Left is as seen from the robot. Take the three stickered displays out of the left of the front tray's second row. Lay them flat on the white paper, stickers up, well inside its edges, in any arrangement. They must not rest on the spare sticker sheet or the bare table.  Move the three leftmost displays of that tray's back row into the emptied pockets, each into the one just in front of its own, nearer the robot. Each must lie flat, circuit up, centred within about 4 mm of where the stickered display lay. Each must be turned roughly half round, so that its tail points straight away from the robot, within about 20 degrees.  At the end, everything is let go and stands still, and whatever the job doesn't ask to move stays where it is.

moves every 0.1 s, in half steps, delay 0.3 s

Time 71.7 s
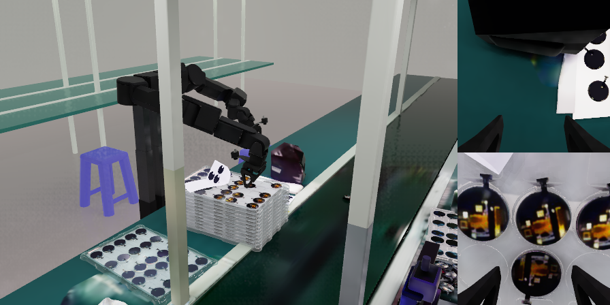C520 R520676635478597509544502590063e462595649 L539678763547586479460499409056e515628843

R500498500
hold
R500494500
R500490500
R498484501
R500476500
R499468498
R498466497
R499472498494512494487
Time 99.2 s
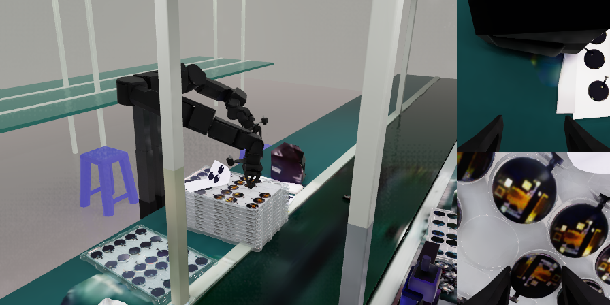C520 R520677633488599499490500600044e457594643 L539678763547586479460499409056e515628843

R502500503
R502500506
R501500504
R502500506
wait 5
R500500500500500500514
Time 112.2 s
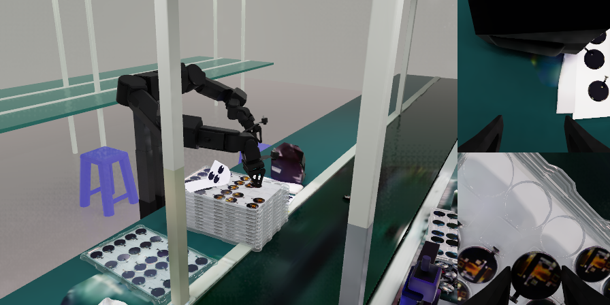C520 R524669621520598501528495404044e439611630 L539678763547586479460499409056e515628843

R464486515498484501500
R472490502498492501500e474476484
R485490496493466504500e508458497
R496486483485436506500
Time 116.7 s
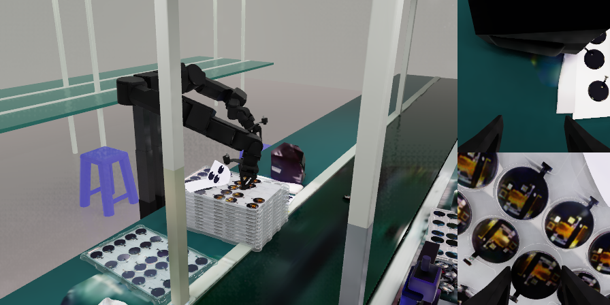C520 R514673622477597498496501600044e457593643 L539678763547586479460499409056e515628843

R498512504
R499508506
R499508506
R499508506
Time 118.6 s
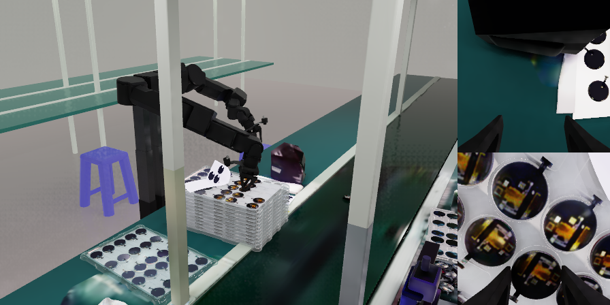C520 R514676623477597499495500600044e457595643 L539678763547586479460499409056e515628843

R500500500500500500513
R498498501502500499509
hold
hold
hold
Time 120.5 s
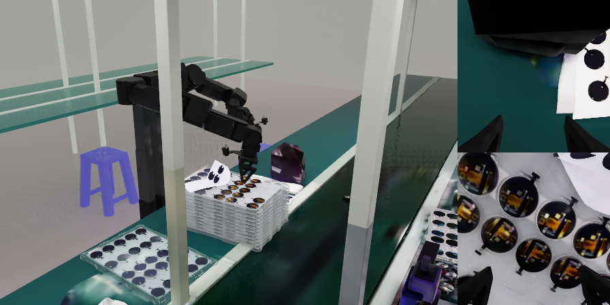C520 R514661623485599498510503599078e450584638 L539678763547586479460499409056e515628843

R487466509503522483500
R491470504503518486500
R494482502502508492500
R497492502
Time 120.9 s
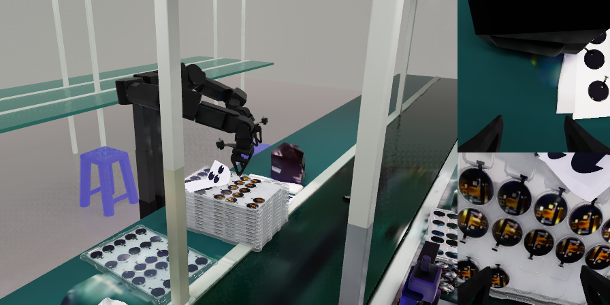C520 R511656623496600499528502596078e443578633 L539678763547586479460499409056e515628843

R497496499
R498494497
R498494494
R498494494
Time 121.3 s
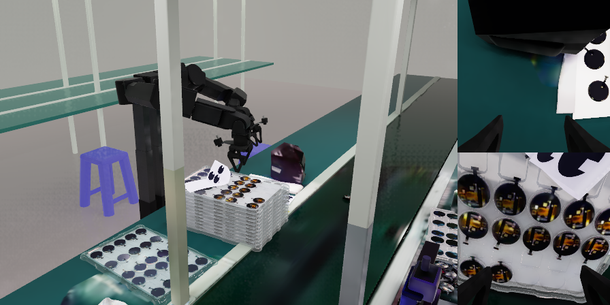C520 R511655624498600500531501595078e439576632 L539678763547586479460499409056e515628843

R498494494
R501496497
hold
hold
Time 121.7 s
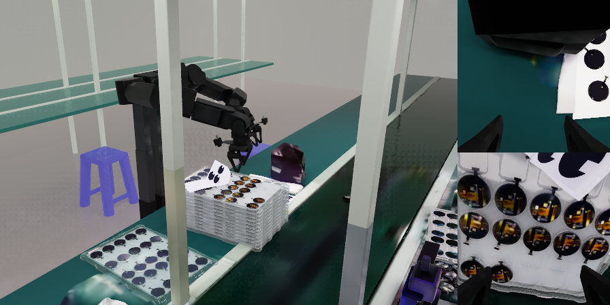C520 R510654624499600500531501595078e439576632 L539678763547586479460499409056e515628843

hold
hold
hold
hold
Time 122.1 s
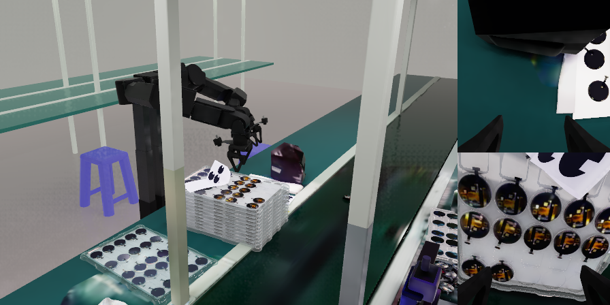C520 R511654624499600500531500595078e439576631 L539678763547586479460499409056e515628843

hold
hold
hold
hold
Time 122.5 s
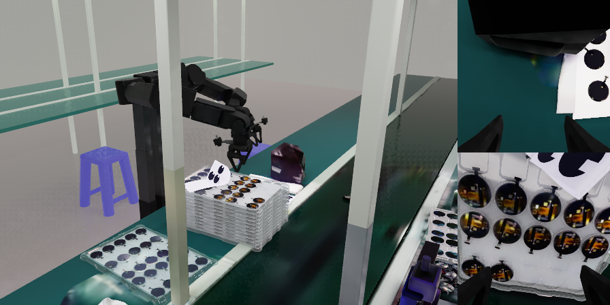C520 R511654624499600500531500595078e439576631 L539678763547586479460499409056e515628843

hold
hold
hold
hold
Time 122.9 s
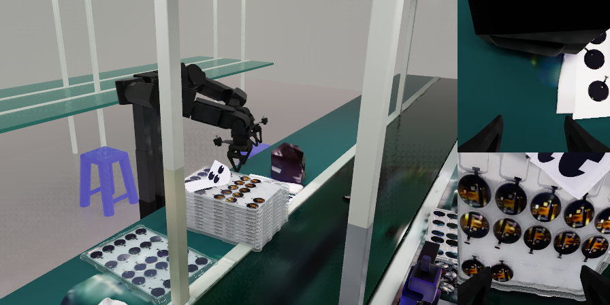C520 R511654624499600500531500595078e439576631 L539678763547586479460499409056e515628843

done
